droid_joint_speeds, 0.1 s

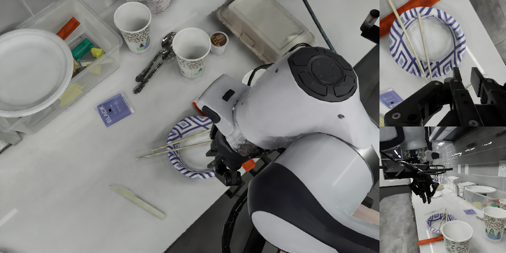R joints 4 -38 -38 -157 -13 133 -53, 345 -173 144, 22 14 -97, -52 85 0, 21. Camera 319 -20 768, 15 -29 -95, -90 -44 0

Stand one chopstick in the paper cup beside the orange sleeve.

[0.17, 0.16, -0.28, 0.12, 0.06, 0.04, -0.23, 0.78]
